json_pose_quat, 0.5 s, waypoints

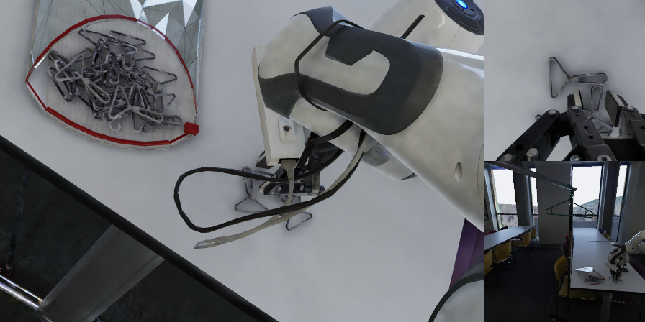R 617 -288 18, -2 1 -100, 99 -13 -2, 32. Camera 302 210 696, 38 -52 -76, -22 -85 47
{"arm": {"position": [0.617, -0.288, 0.018], "rotation": [0.009, -0.753, -0.658, 0.006], "gripper": 0.032}}

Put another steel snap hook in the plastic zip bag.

{"arm": {"position": [0.621, -0.288, 0.015], "rotation": [0.002, -0.762, -0.647, 0.000], "gripper": 0.031}}
